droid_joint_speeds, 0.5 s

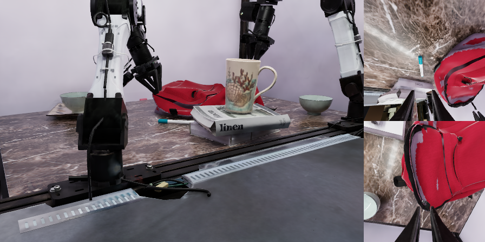R joints 14 108 107 -83 -14 -99, 361 -287 184, 4 27 -96, 93 34 13, 20. L joints -31 128 118 -76 22 -78, 354 116 114, -15 -37 -92, 73 -67 15, 33. Camera -552 563 269, 83 -49 -25, -51 -86 -1

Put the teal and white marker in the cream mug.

[0.00, 0.00, 0.00, 0.00, 0.00, 0.00, 0.78, -0.03, 0.27, 0.06, 0.01, -0.03, -0.06, 0.65]
